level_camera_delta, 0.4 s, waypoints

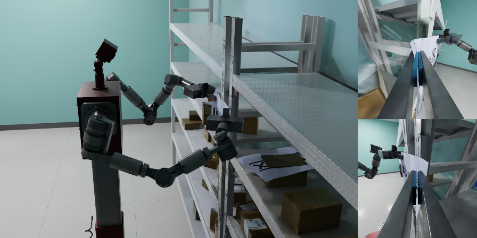R 212 574 1606, 21 10 97, 98 -1 -21, 2. L 177 571 1866, 57 8 -82, -82 -4 -58, 2. Base. Head 0 34. Camera 768, 0 34 94, 100 0 0

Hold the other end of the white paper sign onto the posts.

R510500502501500501498 L510499501500500500498 B500500500 E500499
